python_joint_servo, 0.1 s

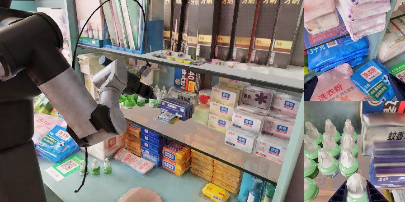R joints -29 -23 27 -113 9 74 -45, 530 -149 350, 86 -3 -50, -4 -100 0, 26. L joints 52 43 45 -125 108 49 145, 242 414 381, 75 -31 -59, -38 -92 0, 103. Camera -227 -765 749, 71 59 -39, 64 -77 1
right.servo_j([-0.506, -0.401, 0.477, -1.968, 0.154, 1.283, -0.783])
right.gripper.move(0.026)
left.servo_j([0.911, 0.750, 0.777, -2.188, 1.885, 0.853, 2.525])
left.gripper.move(0.103)

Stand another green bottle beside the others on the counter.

right.servo_j([-0.502, -0.404, 0.477, -1.979, 0.154, 1.287, -0.784])
right.gripper.move(0.017)
